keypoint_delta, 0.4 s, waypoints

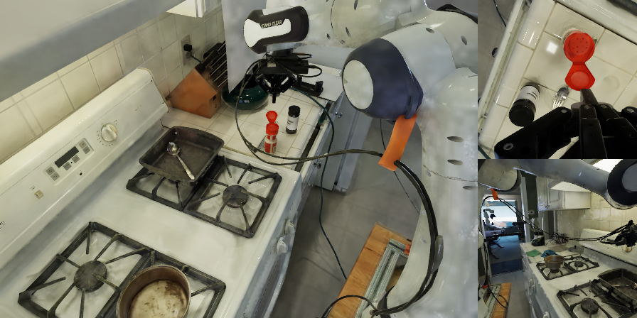R 116 573 854, 0 100 1, -100 0 0, 0. Camera 777, 0 71 71, 100 0 0

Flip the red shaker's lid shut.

R498507516505499500496499500
